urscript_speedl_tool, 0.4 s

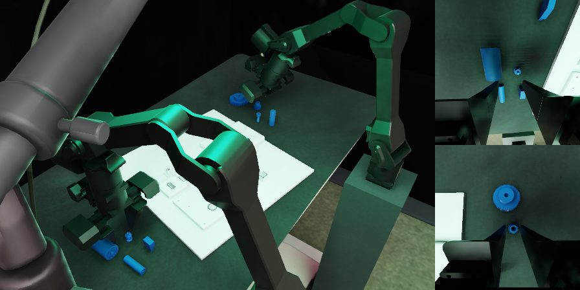R 127 610 984, -29 90 32, 74 0 67, 26. L -192 601 461, 4 100 -1, 63 -1 78, 42. Camera 652, 0 63 78, 100 0 0

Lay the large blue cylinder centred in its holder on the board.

speedl(in_tool([0.000, 0.000, 0.000, 0.00, 0.00, 0.00]), a=5) # right
rq_move(178) # right
speedl(in_tool([0.043, -0.066, -0.010, 0.03, 0.63, -0.07]), a=5) # left
rq_move(128) # left
